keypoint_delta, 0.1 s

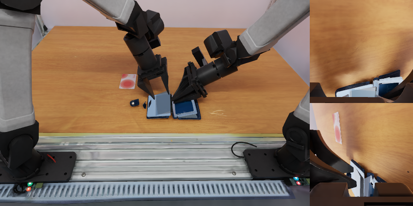R 73 395 403, -81 59 0, 59 81 -2, 9. L 26 398 432, 42 91 -2, 91 -42 1, 47. Camera 425, 2 71 70, 100 -2 0

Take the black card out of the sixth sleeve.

R502499501499499498499499498 L500500500496502500504498500
